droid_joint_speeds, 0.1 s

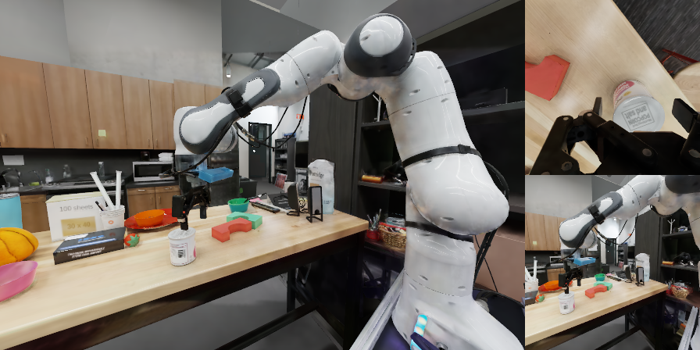R joints 17 16 19 -108 -5 124 4, 505 353 115, -2 1 -100, -56 83 1, 88. Camera -32 535 337, 75 -64 -13, -65 -76 -1

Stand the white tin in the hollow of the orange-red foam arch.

[0.03, 0.09, 0.00, 0.10, -0.05, -0.03, 0.02, 0.00]
